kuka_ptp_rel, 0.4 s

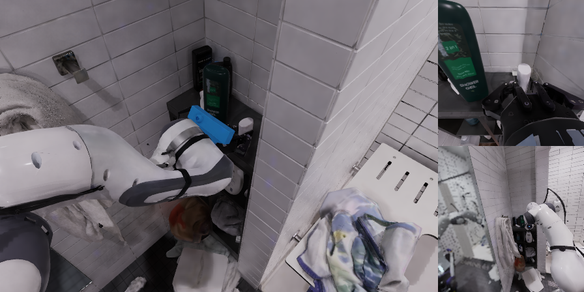R joints 8 43 -28 -86 -142 160 -13, 824 -239 206, 83 -50 -25, -52 -86 0, 31. Camera 241 -296 824, 63 15 -76, 23 -97 0

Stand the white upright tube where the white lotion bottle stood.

PTP_REL {A1 -0.07, A2 0.25, A3 0.10, A4 0.06, A5 -0.12, A6 -0.16, A7 0.20}
GRIP(0.0)
